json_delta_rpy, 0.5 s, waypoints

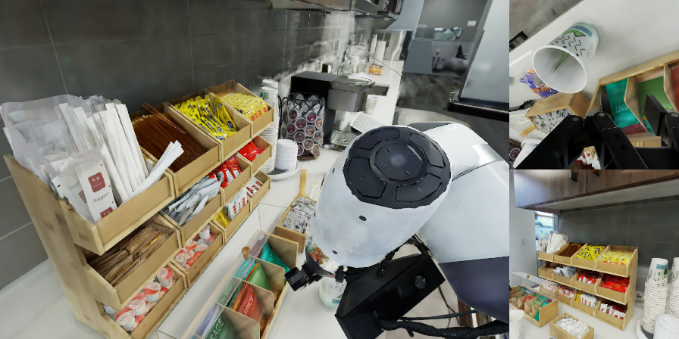R 425 247 180, 19 -45 -87, 53 80 -29, 40. Camera 362 608 571, 42 -77 -48, -87 -49 3

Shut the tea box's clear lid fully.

{"arm": {"position": {"x": 110.5, "y": 45.9, "z": 68.1}, "rotation": {"roll": 21.8, "pitch": 2.7, "yaw": 35.0}, "grip": 0.46}}
